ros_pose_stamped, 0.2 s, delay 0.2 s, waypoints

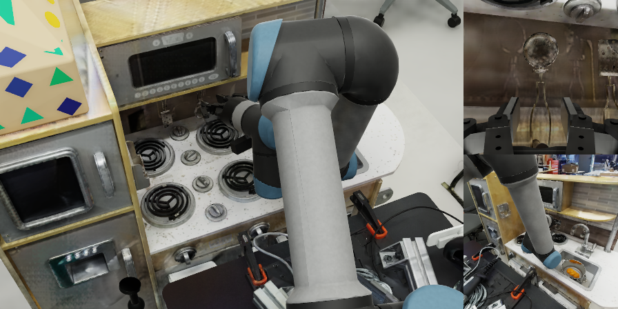R 757 58 222, 88 20 -42, -22 98 -1, 36. Camera -173 359 1121, 62 -23 -75, -35 -94 0
pose: {position: {x: 0.7569, y: 0.0580, z: 0.2217}, orientation: {x: -0.095, y: 0.838, z: 0.057, w: 0.534}}
gripper: {position: 0.0358}

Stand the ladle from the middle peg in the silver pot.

pose: {position: {x: 0.7781, y: 0.0631, z: 0.2084}, orientation: {x: -0.095, y: 0.835, z: 0.059, w: 0.538}}
